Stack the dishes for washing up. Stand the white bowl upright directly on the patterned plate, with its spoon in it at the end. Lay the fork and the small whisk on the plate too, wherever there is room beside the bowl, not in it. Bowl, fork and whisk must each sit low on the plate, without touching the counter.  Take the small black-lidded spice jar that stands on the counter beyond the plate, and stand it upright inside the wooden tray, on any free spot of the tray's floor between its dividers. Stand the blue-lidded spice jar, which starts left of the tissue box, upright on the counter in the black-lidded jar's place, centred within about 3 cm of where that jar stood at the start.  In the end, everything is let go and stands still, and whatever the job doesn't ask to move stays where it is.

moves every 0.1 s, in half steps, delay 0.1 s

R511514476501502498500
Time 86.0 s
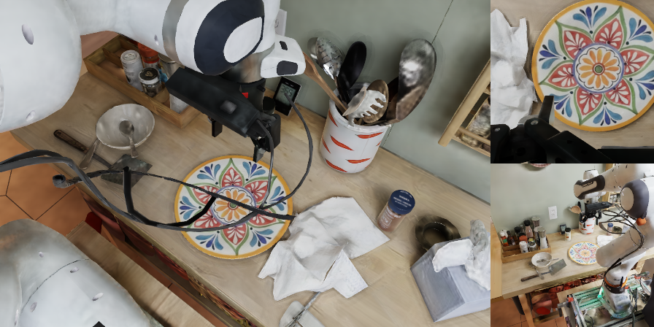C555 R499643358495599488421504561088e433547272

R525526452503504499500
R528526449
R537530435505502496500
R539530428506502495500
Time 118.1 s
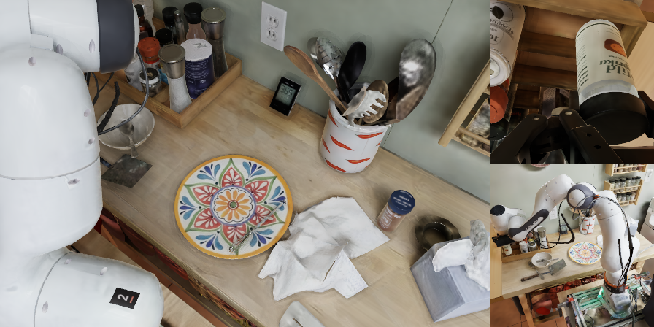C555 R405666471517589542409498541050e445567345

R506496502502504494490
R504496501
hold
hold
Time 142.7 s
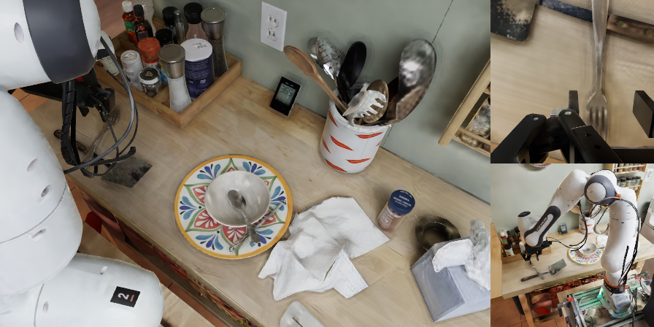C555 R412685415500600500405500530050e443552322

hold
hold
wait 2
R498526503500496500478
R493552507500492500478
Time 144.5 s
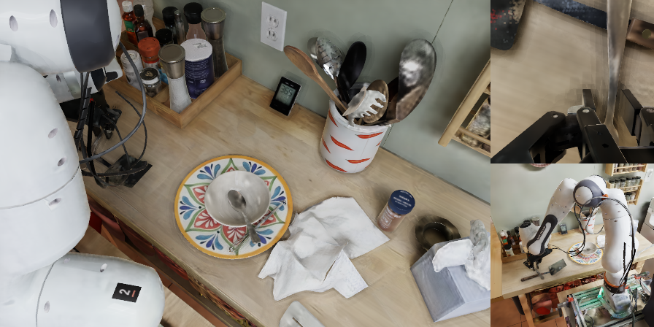C555 R412702414500600497403500525028e444559335

R495508511506504499500
R494508508506502499500
R497506505503502499472
R498504503502502501472
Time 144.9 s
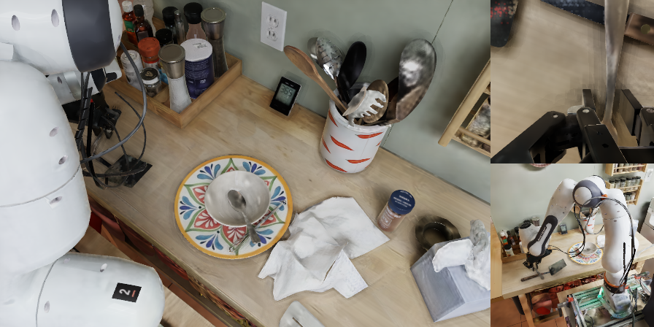C555 R412703415500600499403500526027e444559335

R500502500500502500475
R499504497500500500484
R499504497500500500493
R499504497500500500493
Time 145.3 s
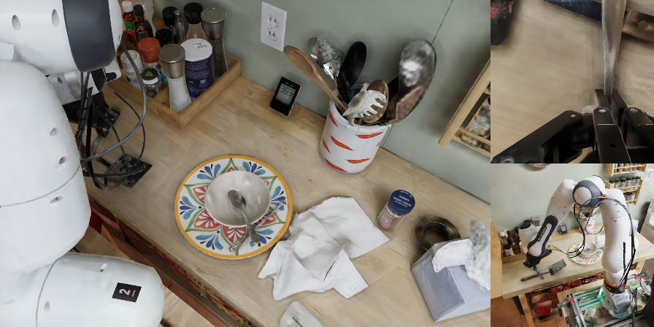C555 R412703416500600500404500526007e444559335

R499504497500500500493
R499504497
R499504497
R499504497
R499504497
R499478497
R499454497
R499428497
R501404496
R503414492
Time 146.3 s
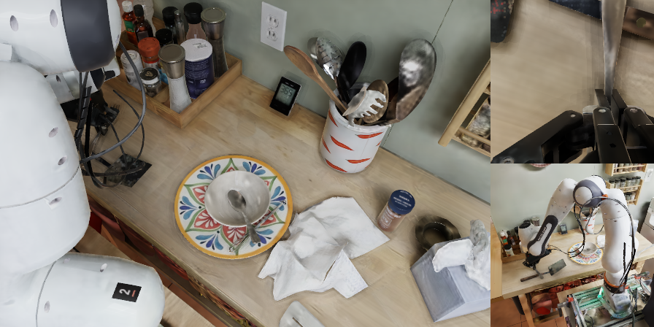C555 R411700417500600501404500527007e444558334

R506432487
R508456484494496501493
R508472481493496503493
R508478481493496503493
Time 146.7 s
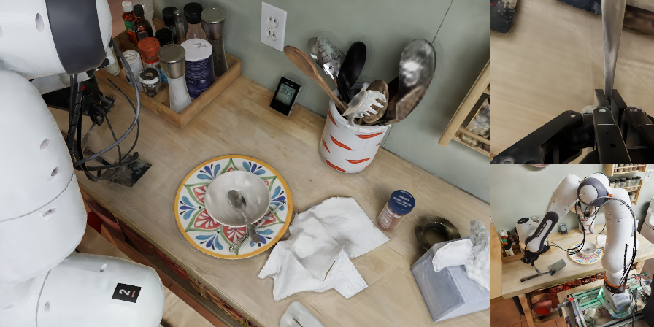C555 R411693418501600502404500528007e443556330

R507478483493496503493
R506478487
R504482491
R502488494
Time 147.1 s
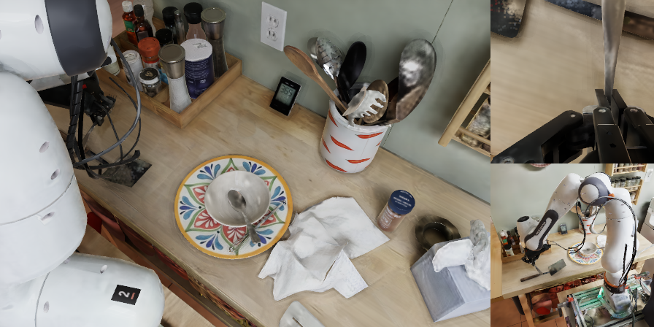C555 R411692416500600500404500527007e443555329

R501496496
R501502496
R501504498
R500504500
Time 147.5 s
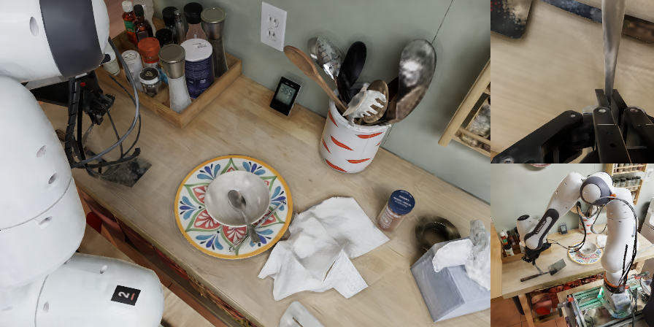C555 R412690416500600499403500526007e443554327

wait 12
R524490490501502498493
R548478475501504496493
R550478473499504494493
R563468461500504493493
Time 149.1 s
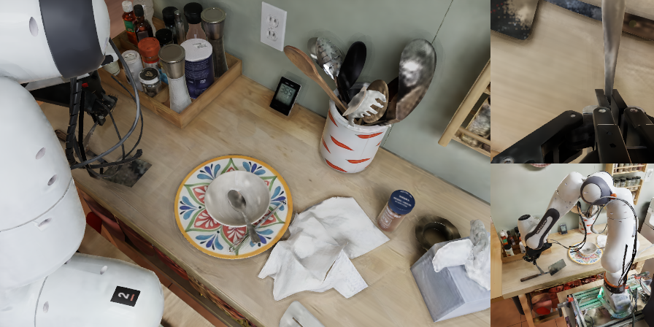C555 R414690415500600499404501527007e444553326

R570464451498504492493
R578460442497504491493
R588462434495504489493
R593464430493504488493
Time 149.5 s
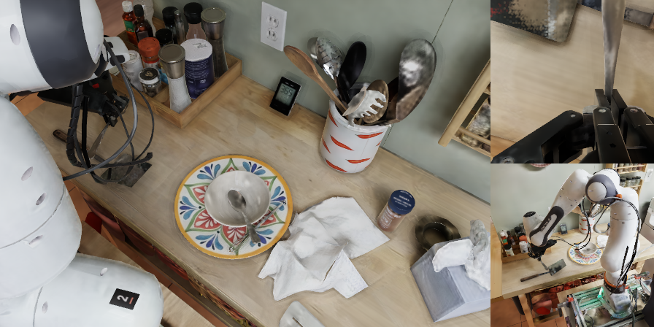C555 R423687411503600499405503530007e444551320

R592468429493504488493
R592476429493504488493
R592484429493506488493
R590488431492506487493
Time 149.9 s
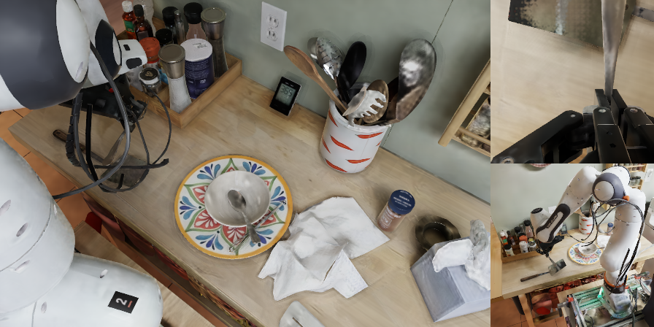C555 R436684404508600497406508533007e444548311

R592494432493504486493
R594496433494504484493
R595498434494502484493
R597500435494502484493
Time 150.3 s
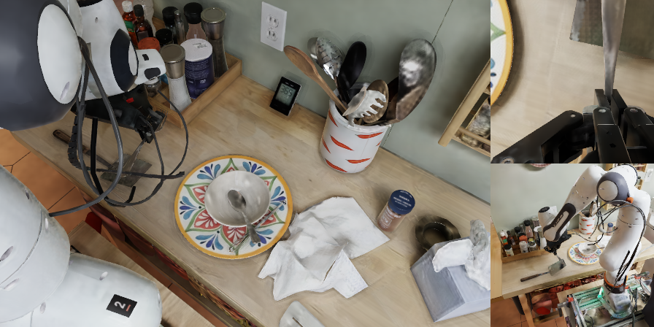C555 R450684395512599494408513538007e445546306

R598500438494504484493
R595500439494504484493
R594506440496502485493
R593510442497502483493
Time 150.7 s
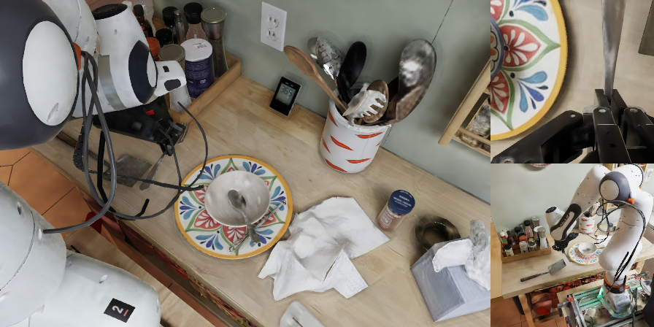C555 R461686388516598491410519540007e445546303

R590514445498502484493
R565508462499502487493
R552518470501502491493
R541524479502500494493
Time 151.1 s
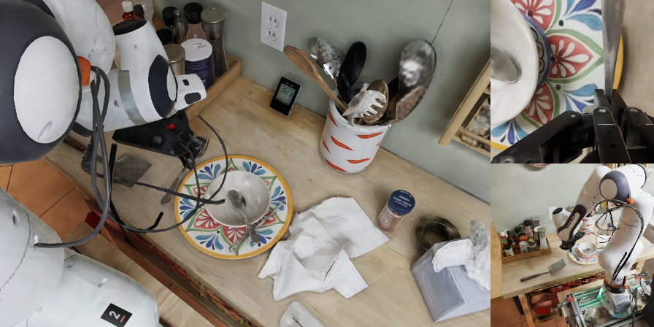C555 R473688381521597488412524541007e447545302

R538530483502500494493
R535530485
R527532489
R521532495
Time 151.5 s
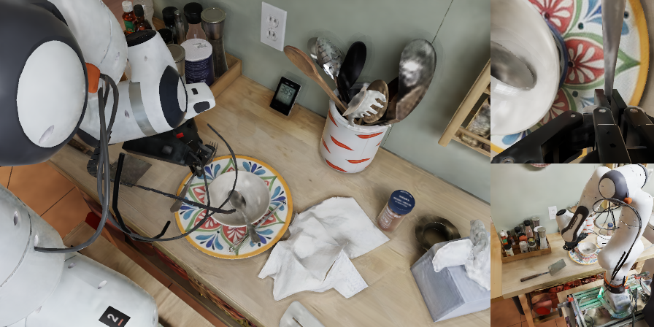C555 R477691378522597489412524541007e448546303

R517530497
R514526497
R514526497
R513524499
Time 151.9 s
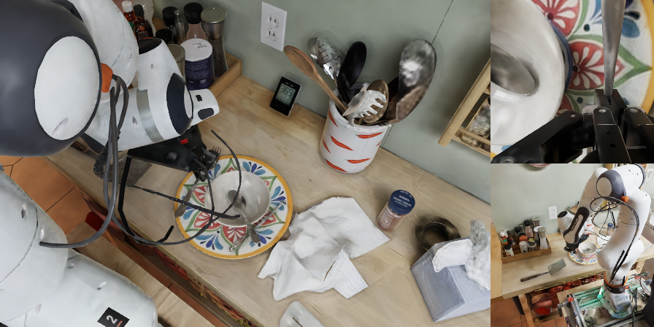C555 R479695377522597489412525540007e450546306

R513520499
R510518500
R510516500
R509512501
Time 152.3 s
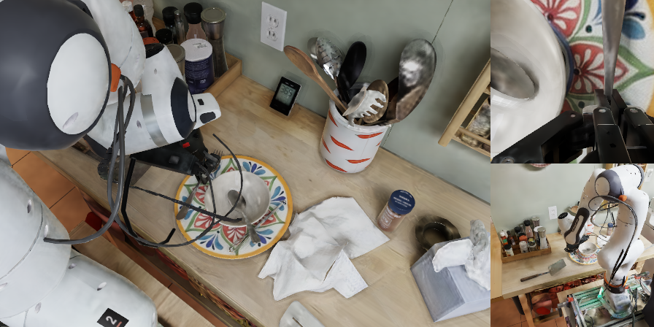C555 R479697377522597488412525540007e451547308

R509510501
R509508501
R509506501
R509506501501500496515
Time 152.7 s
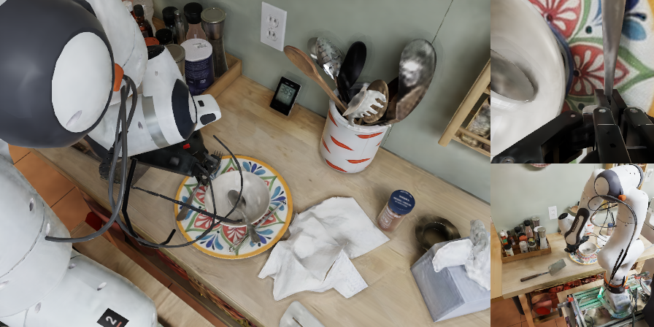C555 R480698377522597488412525540007e451547308

R508506503501500496515
R506504502502502497515
R503504502501502498506
hold
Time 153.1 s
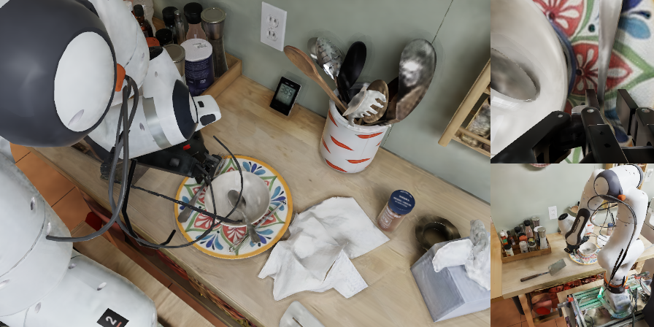C555 R480698377523597489413526541022e451547309

hold
hold
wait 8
R494470505
R486438507
